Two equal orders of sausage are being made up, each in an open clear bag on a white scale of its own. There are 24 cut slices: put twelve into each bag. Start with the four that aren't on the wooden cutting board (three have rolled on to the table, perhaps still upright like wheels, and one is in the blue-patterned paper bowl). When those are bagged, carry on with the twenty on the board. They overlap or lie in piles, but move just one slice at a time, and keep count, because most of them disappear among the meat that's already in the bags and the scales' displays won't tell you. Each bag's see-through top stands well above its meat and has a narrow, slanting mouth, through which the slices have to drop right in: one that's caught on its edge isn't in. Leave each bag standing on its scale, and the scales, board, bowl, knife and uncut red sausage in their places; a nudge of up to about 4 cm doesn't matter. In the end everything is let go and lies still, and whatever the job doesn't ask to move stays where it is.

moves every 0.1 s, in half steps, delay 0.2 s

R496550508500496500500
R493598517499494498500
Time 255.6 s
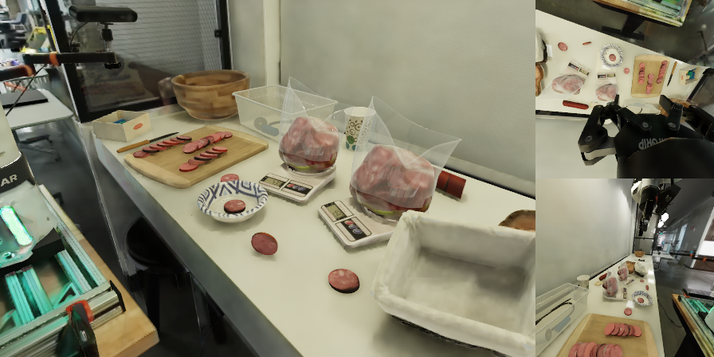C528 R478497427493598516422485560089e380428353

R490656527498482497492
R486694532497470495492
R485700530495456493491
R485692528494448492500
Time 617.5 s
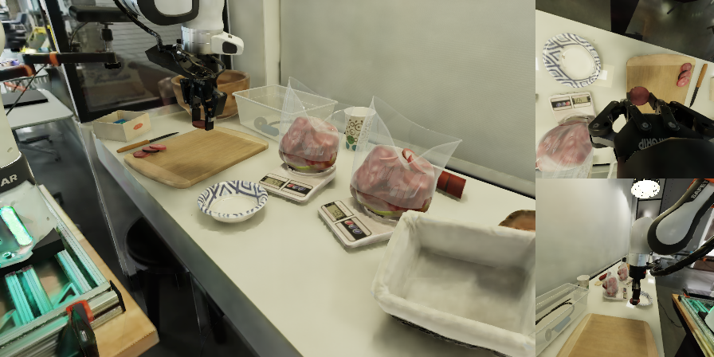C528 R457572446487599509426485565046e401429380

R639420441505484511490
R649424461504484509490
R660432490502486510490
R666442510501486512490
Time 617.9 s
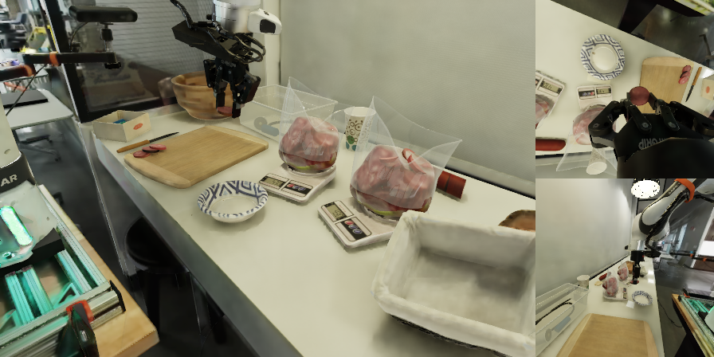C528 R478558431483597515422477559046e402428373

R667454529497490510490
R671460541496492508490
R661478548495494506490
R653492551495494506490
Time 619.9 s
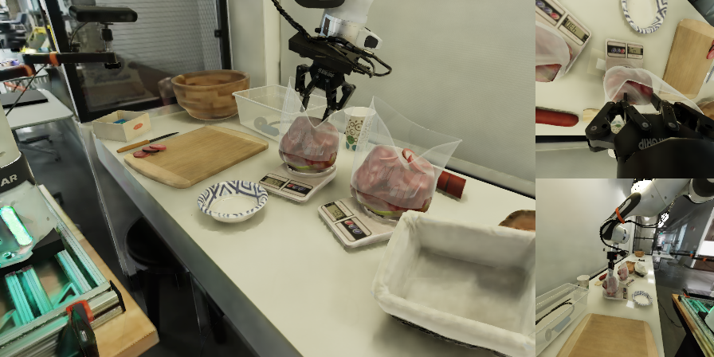C528 R524567445477596515420472553058e435454403

R493490493
R491494494
R489500495
R492502496
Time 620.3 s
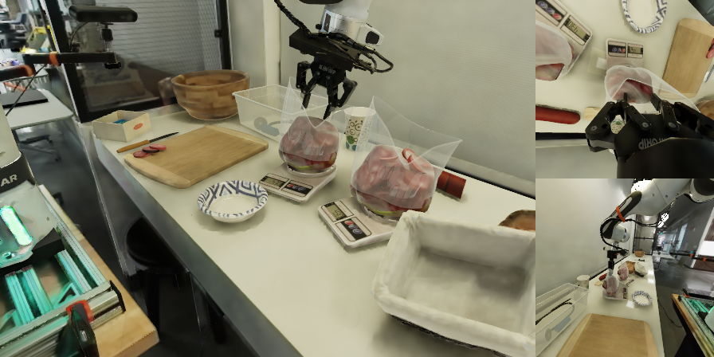C528 R524566445478596515420473553058e434453403

R493502497
R496502498
hold
hold
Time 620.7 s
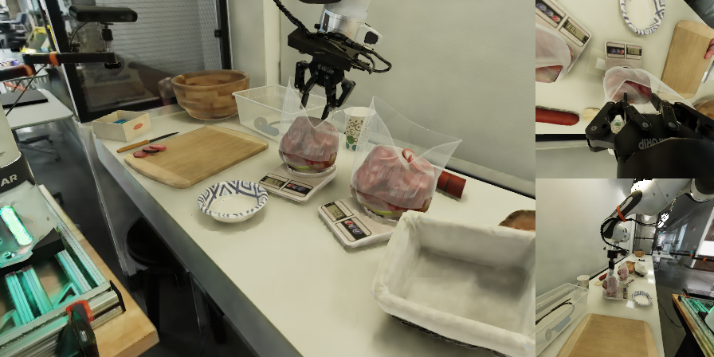C528 R523566445477596515420472553058e434452402

hold
hold
hold
hold
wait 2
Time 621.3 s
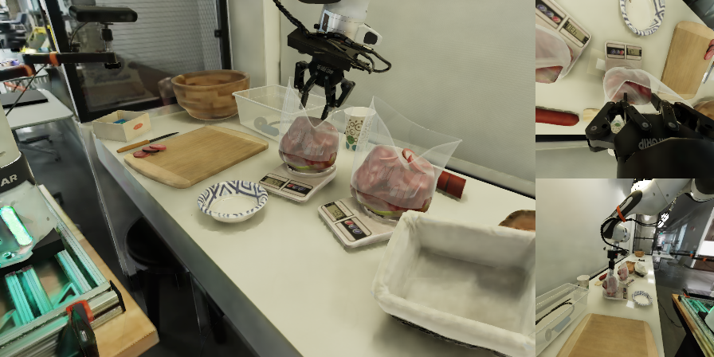C528 R523566444477596515420472553058e434452403

R512450489
R525398480
R513362484
R499344491
R433386513
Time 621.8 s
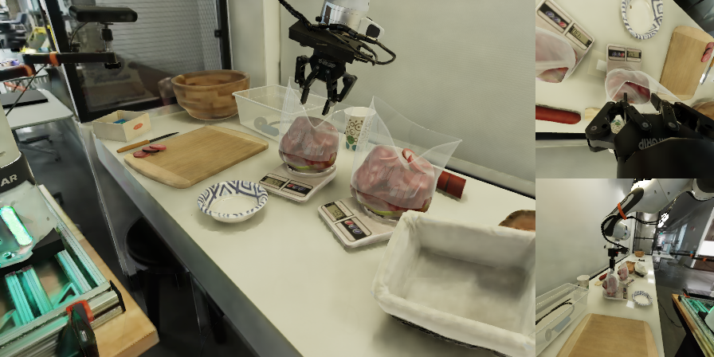C528 R524560442476596514419473552058e432450401

R376434529
R320488544496506498500
R289520548495508496500
R295552547494512495500
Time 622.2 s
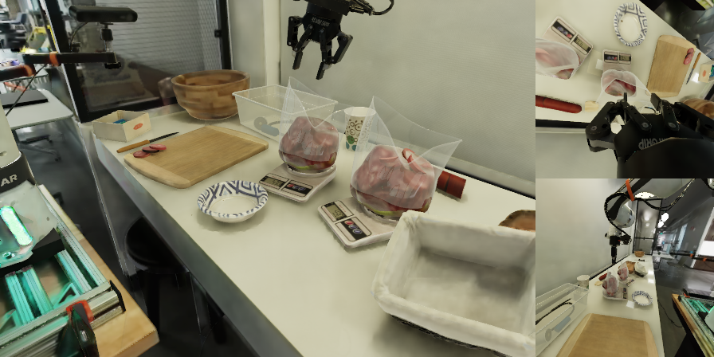C528 R516542443476596514419472551058e424442395

R312570542495514493500
R328586541494514492500
R340598540493516490500
R344596546492516489500
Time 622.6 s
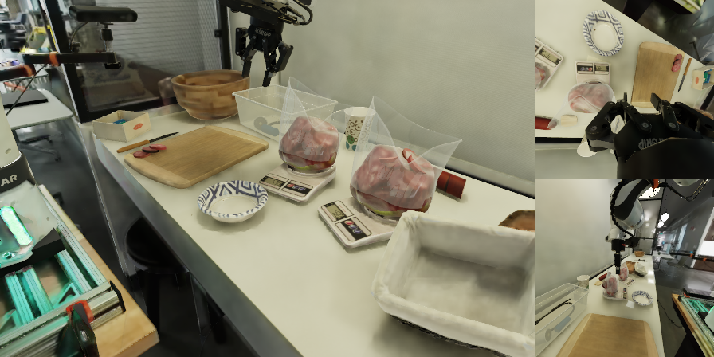C528 R490547450476597510420474554058e411434389

R348592551492518489500
R354584557492518489506
R359578560492518489506
R364576567493516490507
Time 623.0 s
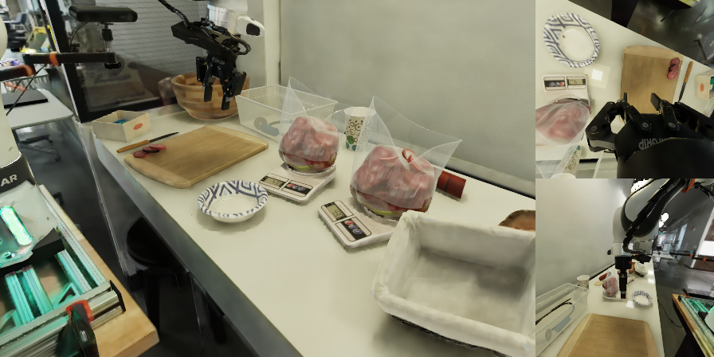C528 R461564458479598505422480559058e404431388

R369580571493516490500
R373586577494514492500
R375592583495514493500
R384592585498514494500
